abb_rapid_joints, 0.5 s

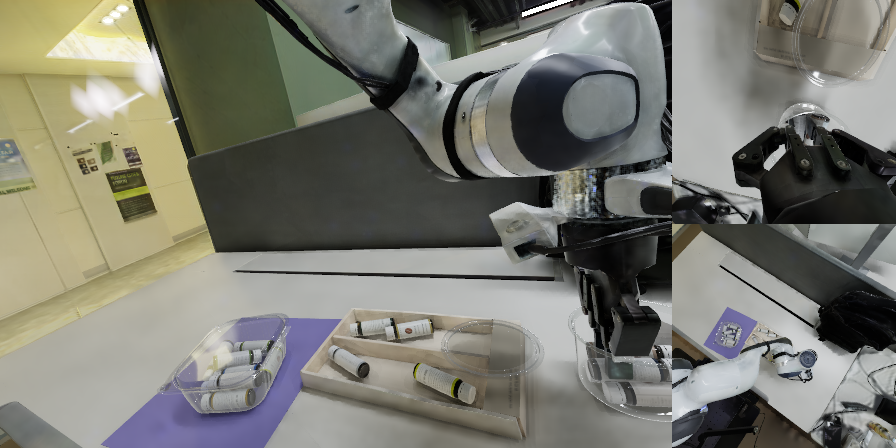R joints -22 49 -15 -92 14 136 37, 543 -396 47, -7 -1 -100, 98 17 -7, 22. Camera 154 -334 341, 82 52 -24, 48 -85 -22
MoveAbsJ [-21.8,49.3,-15.1,-92.4,13.6,136.3,36.6], vmax, fine, tool0;
g_MoveTo 22.0;

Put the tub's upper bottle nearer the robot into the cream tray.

MoveAbsJ [-17.3,37.3,-18.4,-99.7,13.4,131.6,46.8], vmax, fine, tool0;
g_MoveTo 0.0;
